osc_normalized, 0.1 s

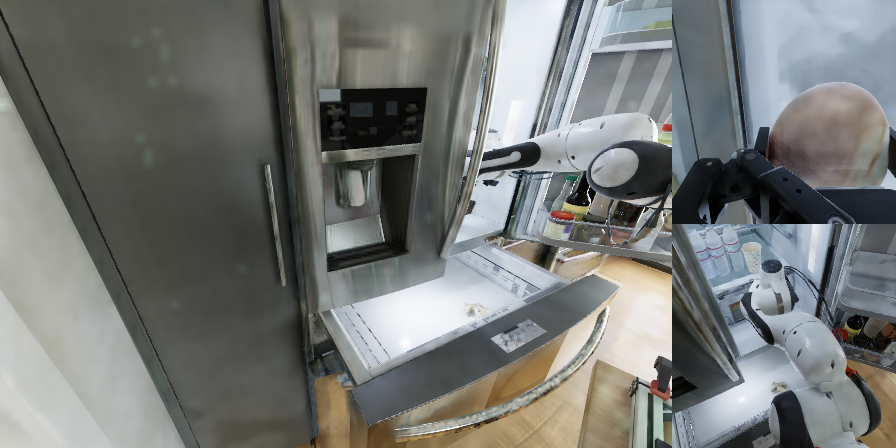R 679 -487 318, 22 -13 -97, -89 38 -26, 80. Camera 278 554 768, 65 -62 -43, -70 -72 -2

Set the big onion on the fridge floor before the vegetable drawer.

[-0.028, -0.001, -0.036, 0.005, 0.054, -0.036, 0.10]
